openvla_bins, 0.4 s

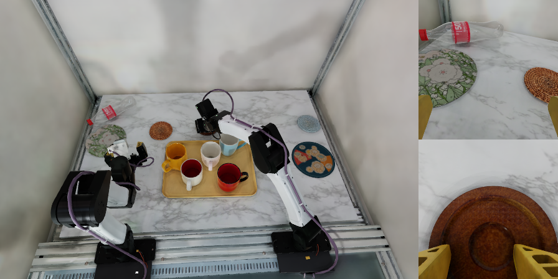R -16 -67 1115, -18 -2 98, 97 -19 17, 51. L -331 32 942, -25 -65 71, 96 -28 8, 93. Camera 897, 1 -57 -82

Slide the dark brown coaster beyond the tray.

123 131 127 129 127 127 139 128 128 128 128 128 128 255
